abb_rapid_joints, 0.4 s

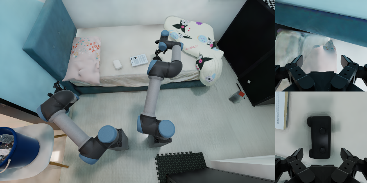R joints -198 -23 38 -106 -90 -38, 871 -338 134, 0 0 -100, 34 -94 0, 85. L joints -135 -12 74 -222 -130 -92, 593 757 97, 96 6 -26, 24 27 93, 85. Camera -149 -3 1231, 46 -3 -89, -8 -100 -1
T_ROB_R: MoveAbsJ [-197.6,-22.5,38.0,-105.7,-90.2,-37.8], vmax, fine, tool0;
T_ROB_R: g_MoveTo 84.6;
T_ROB_L: MoveAbsJ [-135.1,-12.3,74.1,-221.9,-130.0,-92.1], vmax, fine, tool0;
T_ROB_L: g_MoveTo 84.8;

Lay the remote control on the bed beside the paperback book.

Stop;
